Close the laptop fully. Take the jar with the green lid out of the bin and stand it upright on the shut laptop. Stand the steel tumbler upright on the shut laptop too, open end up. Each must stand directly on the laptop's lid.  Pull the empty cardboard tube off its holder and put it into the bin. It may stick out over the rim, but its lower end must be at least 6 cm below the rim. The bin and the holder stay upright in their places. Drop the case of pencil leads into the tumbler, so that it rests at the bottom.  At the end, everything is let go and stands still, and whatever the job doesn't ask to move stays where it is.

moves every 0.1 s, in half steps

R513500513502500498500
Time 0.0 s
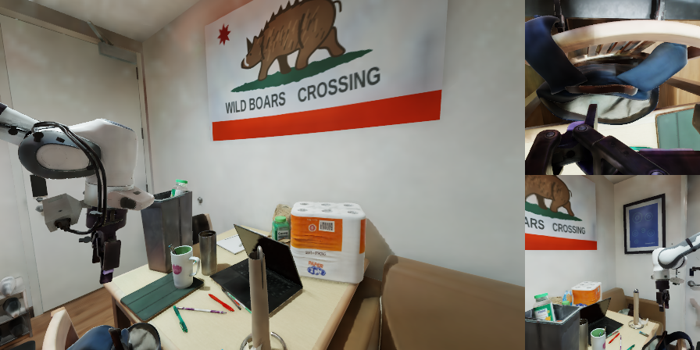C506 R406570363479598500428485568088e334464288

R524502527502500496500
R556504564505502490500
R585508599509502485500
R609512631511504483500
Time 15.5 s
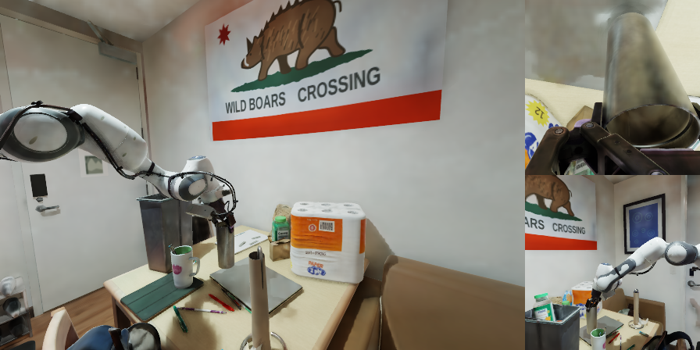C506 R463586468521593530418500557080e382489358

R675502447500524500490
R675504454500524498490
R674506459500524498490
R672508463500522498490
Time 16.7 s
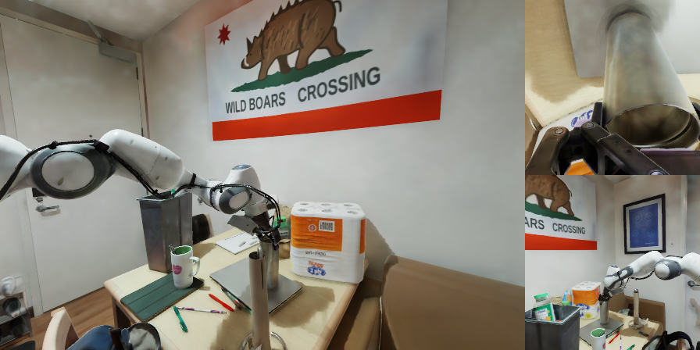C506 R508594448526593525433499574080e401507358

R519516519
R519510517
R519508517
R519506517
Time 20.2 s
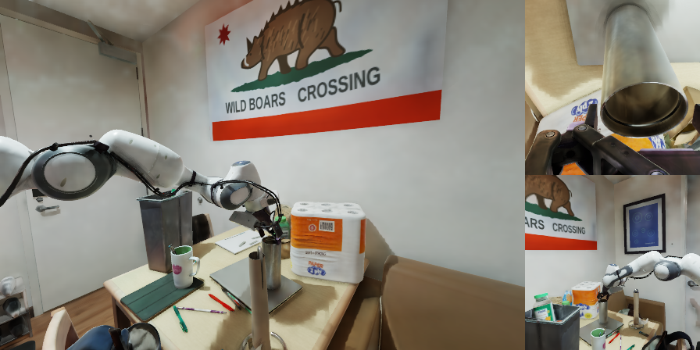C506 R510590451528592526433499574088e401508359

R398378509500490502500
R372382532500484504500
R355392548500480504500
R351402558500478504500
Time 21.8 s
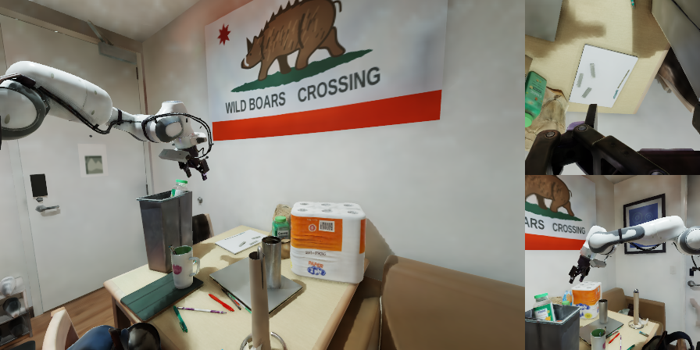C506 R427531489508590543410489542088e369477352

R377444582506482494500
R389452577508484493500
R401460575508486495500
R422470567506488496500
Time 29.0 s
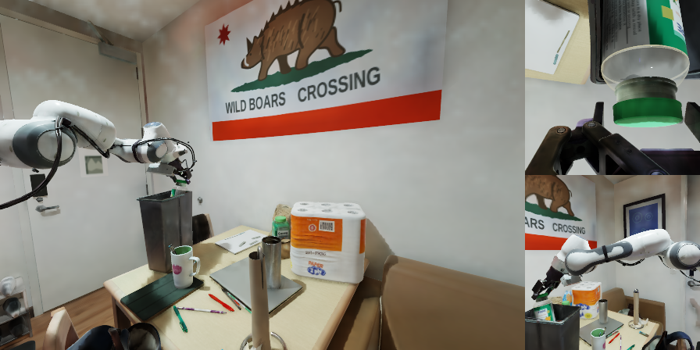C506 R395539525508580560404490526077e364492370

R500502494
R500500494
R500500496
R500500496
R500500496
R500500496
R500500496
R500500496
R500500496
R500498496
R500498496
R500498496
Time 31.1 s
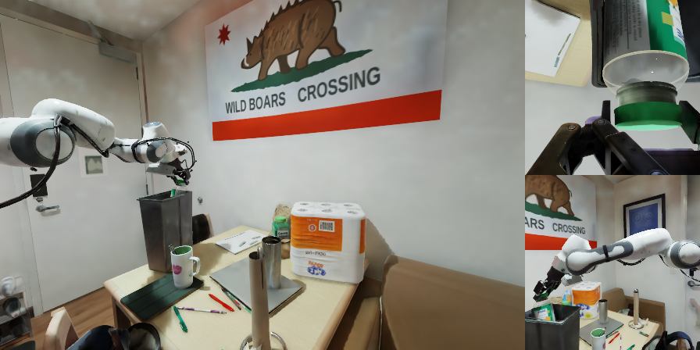C506 R395540524508581559404490526066e364491369

R498498504502500500460
R498498504502500500460
R498498502502500500460
R498498502502500500460
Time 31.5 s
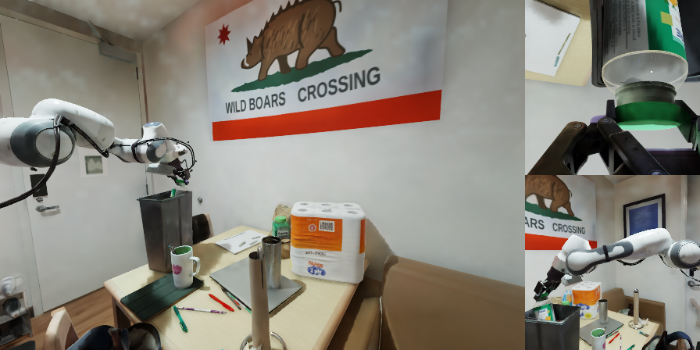C506 R395539524508580559404490526058e364491369

R500490504
R500480504
R500448506
R501418508502500498490
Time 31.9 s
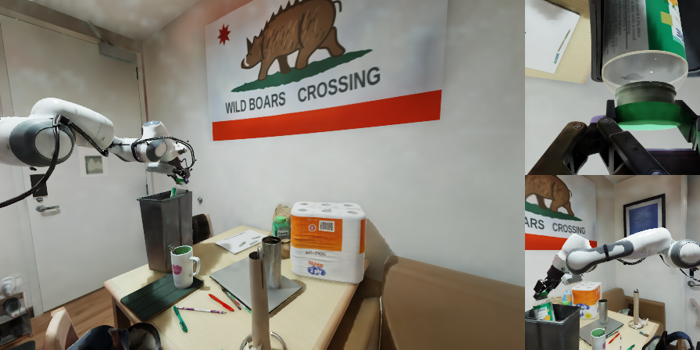C506 R395536524508579560404490526058e363490368

R490382501510500493490
R477358491513500487490
R467344480519502481490
R460338475523502478490
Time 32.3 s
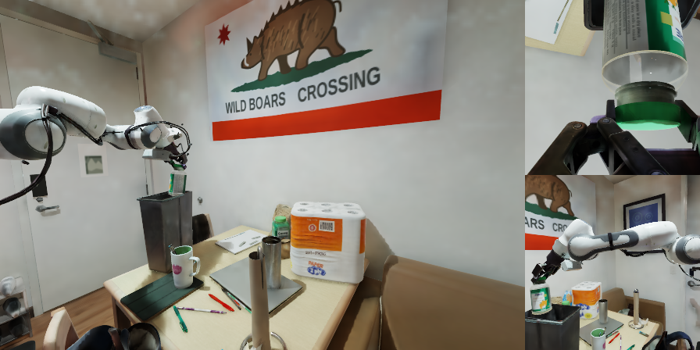C506 R392515525512573568403493525058e361486365

R513372457519508479490
R570410441513512483490
R634466433505518488490
R672506433502520494490
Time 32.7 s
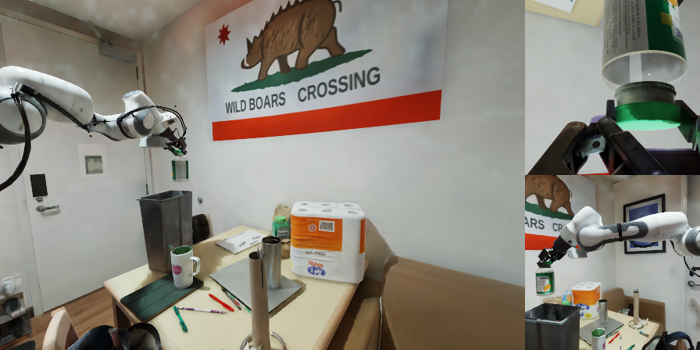C506 R397500519520566573404498529058e359479358

R678544432498518496490
R670564433498516498490
R648586430498512498490
R632598429498512500490
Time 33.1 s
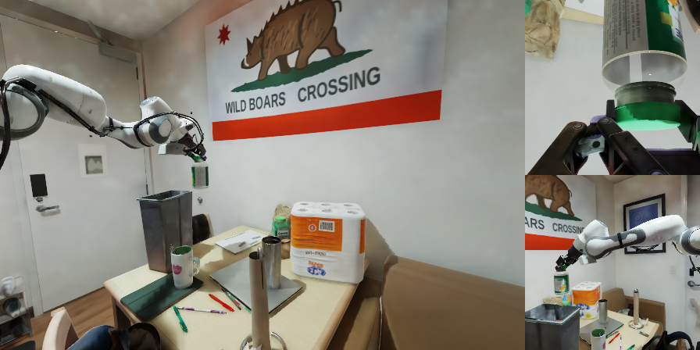C506 R425507509530565570408500540058e365478354

R613614424498512500490
R601622421496510500490
R593630420498510500490
R591630418498510500490
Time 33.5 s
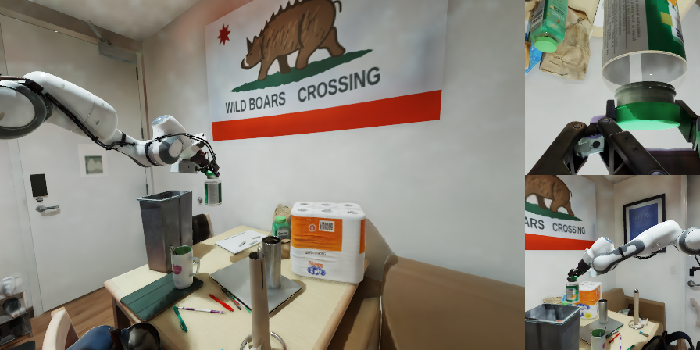C506 R445529497536565567412499548058e370478352

R593630420498512498490
R597630422498512498490
R600632429498512498490
R604634435500512498490
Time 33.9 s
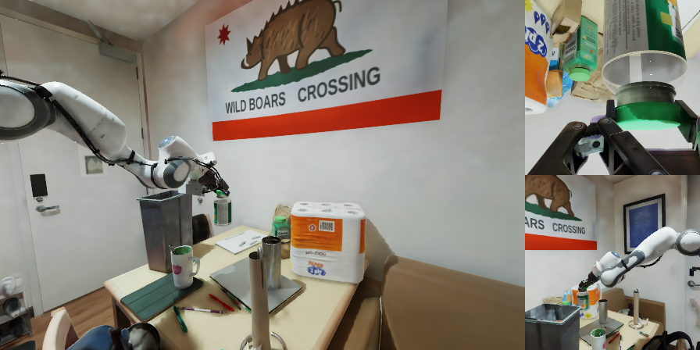C506 R457546485540566563416499554058e373478351

R604638441500512496490
R605638445500512496490
R591638458500510496490
R580636469500506496490
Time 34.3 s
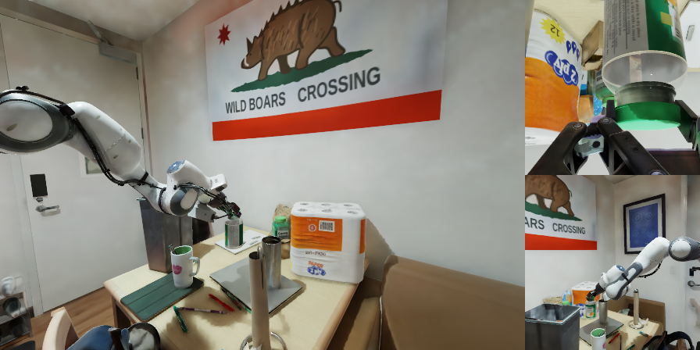C506 R473570473546566560421499562058e381485354

R559626484
R546618497500502496490
R533600508
R527584516
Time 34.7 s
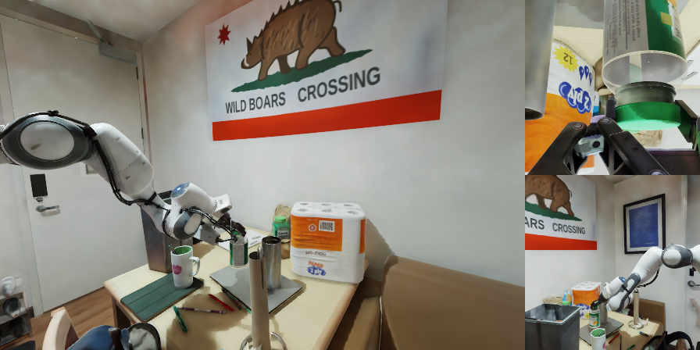C506 R477588468547566559423499563058e387493358

R526562522
R528546522
R528532522
R528524522
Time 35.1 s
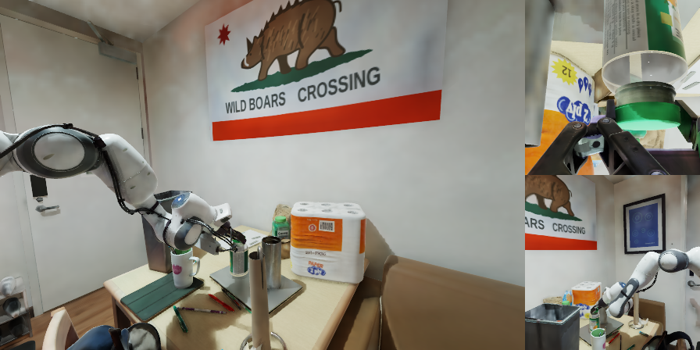C506 R477595468547566559422499563058e389497361

R525516520
R525512520
R523508521
R523506521
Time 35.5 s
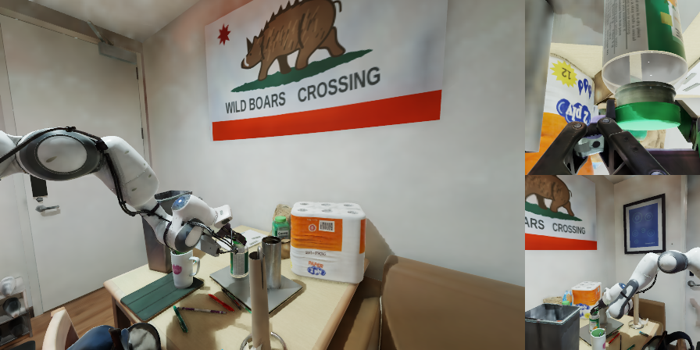C506 R477596468547566559423499563058e390498361

R523504519
R523504519
R521504519
R515500517
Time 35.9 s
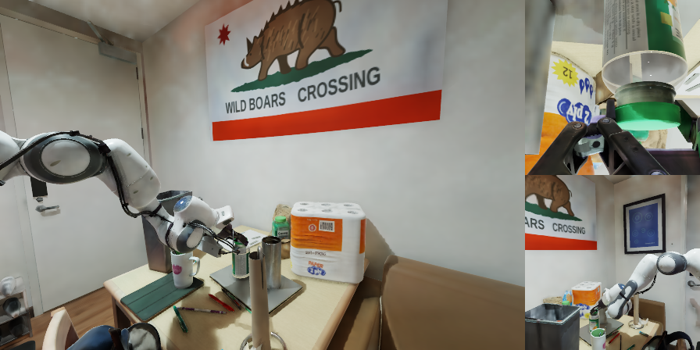C506 R479597469548566559422500563058e390500362

R511498513
R505496508
R502496502
R498496498
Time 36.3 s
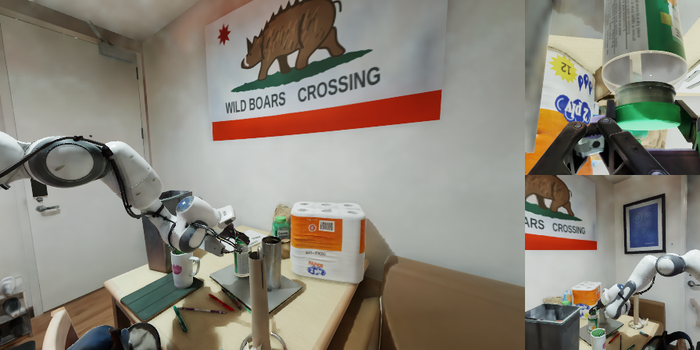C506 R480597471548565559422501563058e391502363

R498498496
R496500494
R496500494
R496498494
R496498496
R496498496
R496498496
R496498496
R496498494
R496498494
R496498494
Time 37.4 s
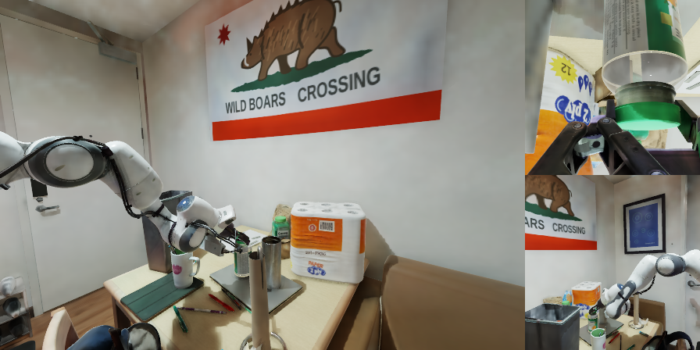C506 R480597471548565559422500563058e391502363

R496498496
R498498496
hold
hold
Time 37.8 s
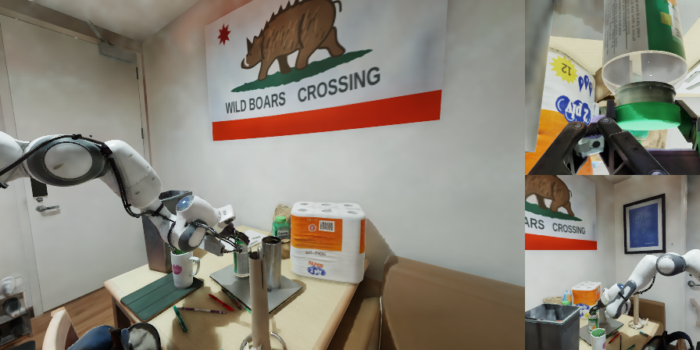C506 R480597471548565559422500563058e391501363

hold
hold
hold
hold
R500500502500500500516
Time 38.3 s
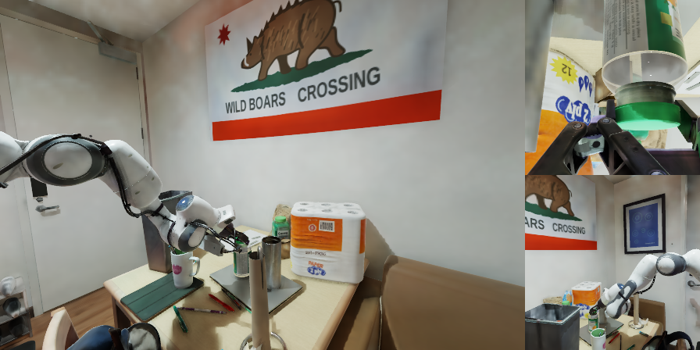C506 R480597471548565559422500563058e391501363

R500500502502500500516
R500500502502500500516
R500498502502500500511
R495492492
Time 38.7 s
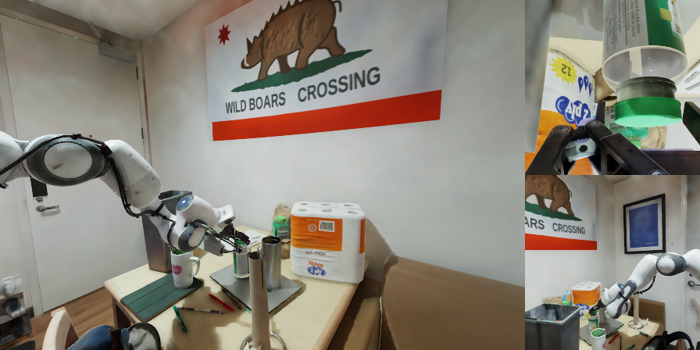C506 R480597471548565559422500563074e391501363

R489484485
R473464454498500502500
R457446427
R456450379491502509500
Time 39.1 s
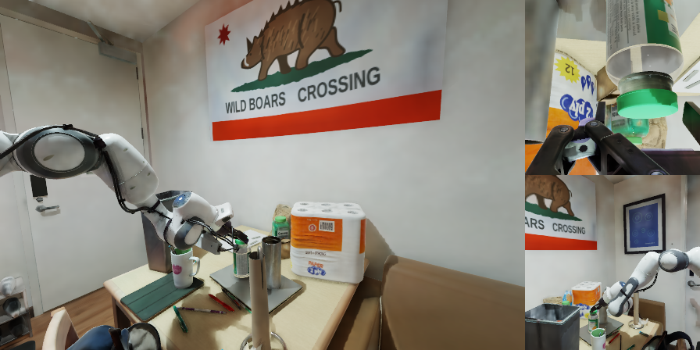C506 R478593466547566558423499563074e390495358

R458462340483502515500
R468482310477504522500
R476498293472504526500
R480508289470504526500
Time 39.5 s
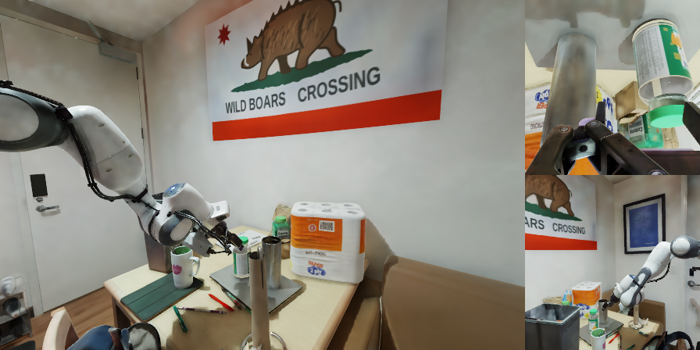C506 R475591445542575552424497565074e389483345

R482512293470506526500
R483524301470506526500
R484534311470506526500
R485550325470508526500
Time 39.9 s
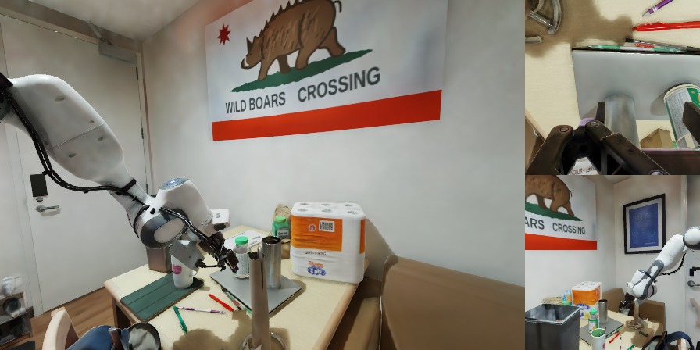C506 R473597410530589535427498568074e386473328

R490560340472508526500
R491566366475510524500
R497570388479510519500
R504566412483508515500
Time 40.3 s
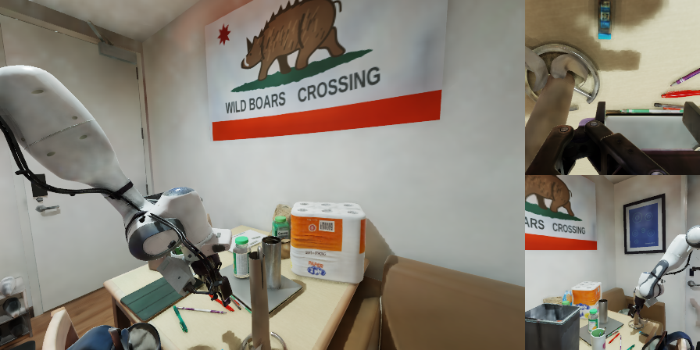C506 R469607389518596521430498571074e386472323

R509564429485506511500
R515558451489504509500
R520552465490504507500
R521542481494504502500
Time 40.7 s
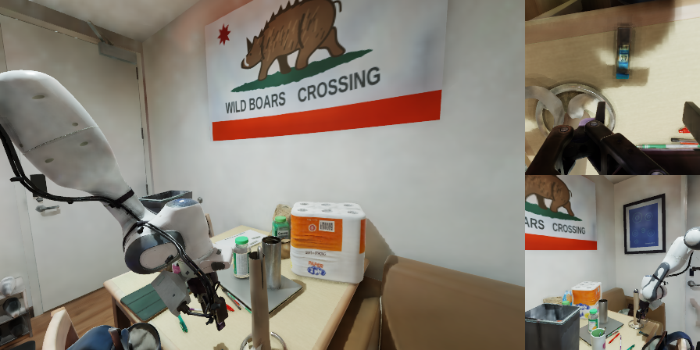C506 R467614380513598514431498572074e388473323

R525532490494504500500
R526520498
R528514504
R529508508
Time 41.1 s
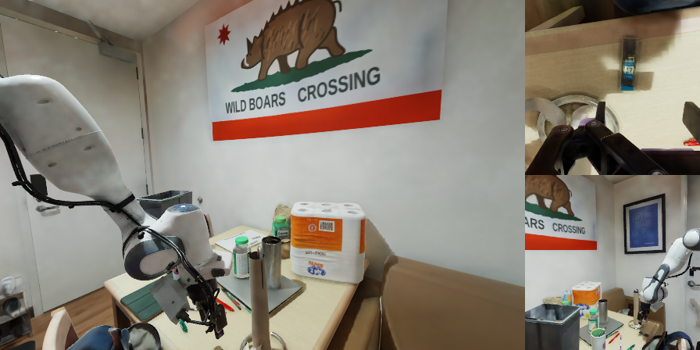C506 R467618377511599512430499572074e390474323

R529506510
R529506510500506498500
R529506510500506498500
R531506510500506498500
R527506510
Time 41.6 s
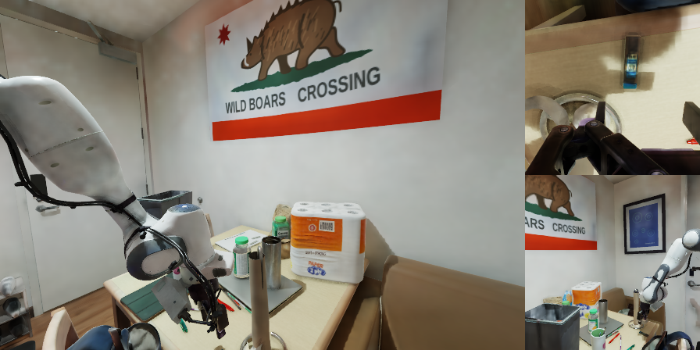C506 R468618377512599512431500573074e390475323

R521506509
R512506505
R504502502
hold
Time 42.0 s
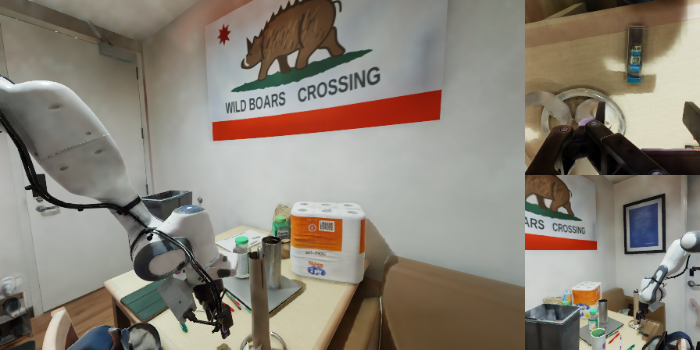C506 R471619378512599512432500574074e392476324

R498498498
R496496498
R496496498
R496496498
R496496498
R496496498
R496496498
R496496498
R496496498
R498496498
R498496498
R498496498
R496498498
R496498498
R496500498
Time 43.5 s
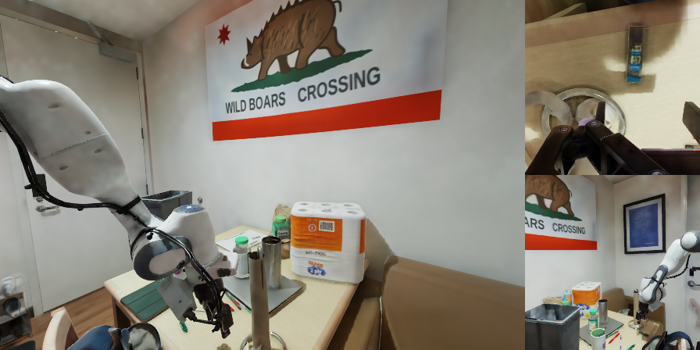C506 R471619378512599512432500574074e392476324

hold
hold
hold
hold
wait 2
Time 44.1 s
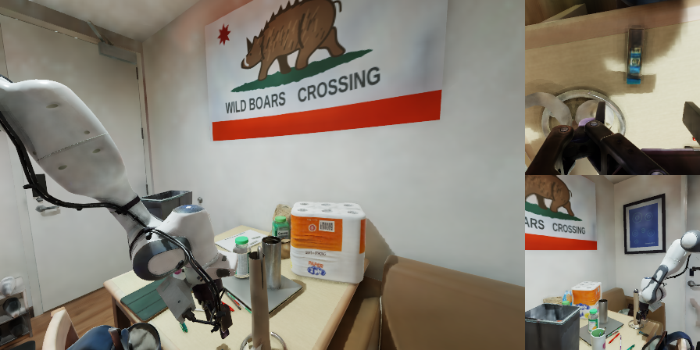C506 R470619378512599511432500574074e392476324

R502508502500500500468
R502518502500500500468
R504540502500500500470
R506562504500502500480
